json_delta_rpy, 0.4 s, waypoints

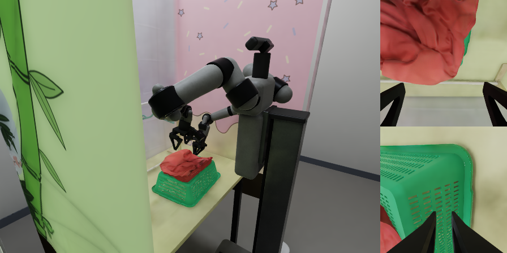R 394 -151 83, -1 64 -77, 2 -77 -64, 17. L 304 102 269, 18 6 -98, -8 100 5, 89. Camera -285 817 703, 56 -75 -34, -80 -60 0

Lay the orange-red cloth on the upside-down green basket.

{"done": true}
